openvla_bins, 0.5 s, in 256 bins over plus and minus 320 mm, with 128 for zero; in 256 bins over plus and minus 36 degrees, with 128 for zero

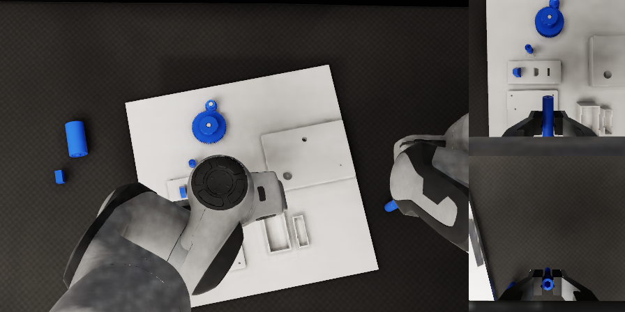R 357 11 1061, 0 22 98, 100 5 -2, 11. L -19 96 1041, 0 23 97, 98 -18 5, 13. Camera 1121, 0 -21 -98

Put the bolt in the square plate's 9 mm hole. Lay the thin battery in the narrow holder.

128 128 128 128 128 128 12 164 140 134 128 128 128 0
